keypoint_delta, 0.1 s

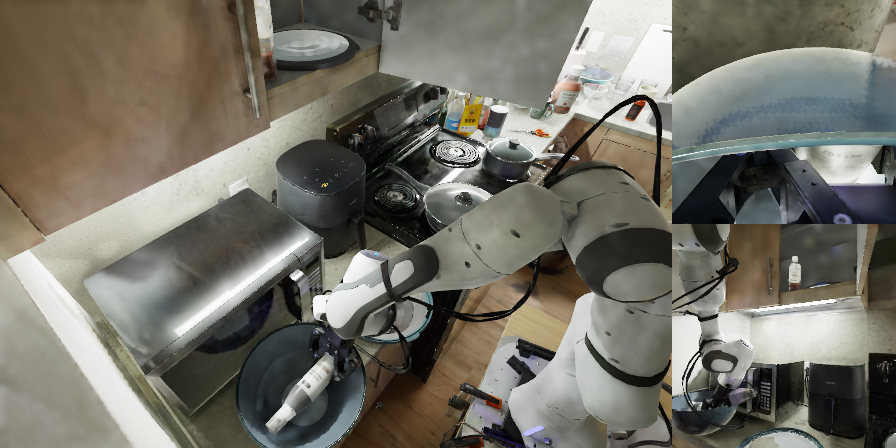R -30 857 346, -34 86 -39, 75 0 -66, 55. Camera 930, 0 70 71, 100 0 0

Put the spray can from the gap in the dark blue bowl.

R488505501529500475469501527
